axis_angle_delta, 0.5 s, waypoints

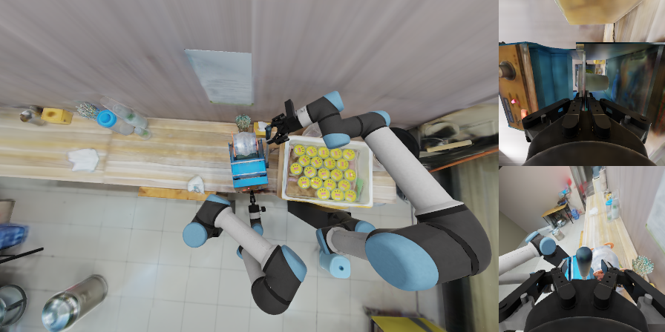R 458 56 598, -21 78 -59, 94 0 -34, 70. L 208 131 165, 99 13 0, 0 0 -100, 6. Camera 215 137 1280, 15 1 -99, 0 -100 -1

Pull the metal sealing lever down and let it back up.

right position: -2.2 -0.3 0.7; rotation: 0.17 -0.69 0.70 6.8; gripper: 3.0
left position: 0.6 0.1 0.0; gripper: 0.3
